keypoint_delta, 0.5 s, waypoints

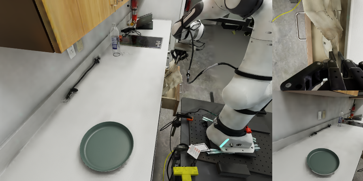R 302 574 971, -12 99 3, -97 -12 23, 9. Camera 870, 0 66 75, 100 0 0

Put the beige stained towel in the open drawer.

R487569505474497506491496502
